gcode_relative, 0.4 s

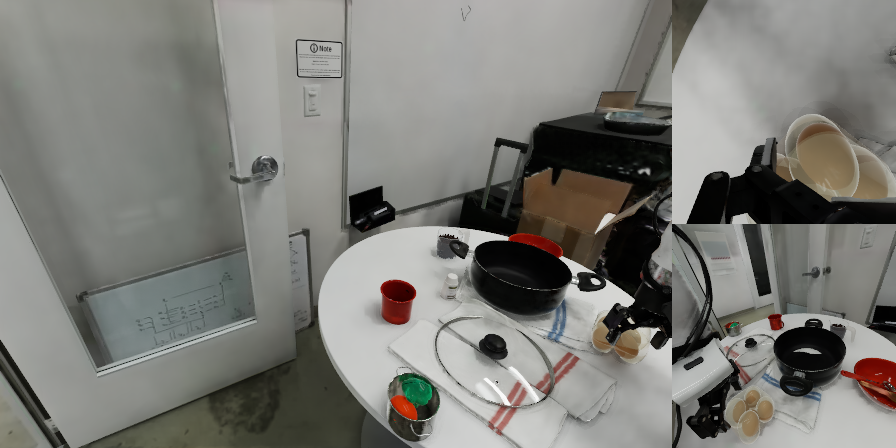R 360 -109 56, 0 0 -100, 66 75 0, 84. Camera 329 717 612, 72 -52 -46, -58 -81 1

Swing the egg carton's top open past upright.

G91 G1 X-0.4 Y0.1 Z0.0 A0.0 B0.0 C-0.2 S84.0
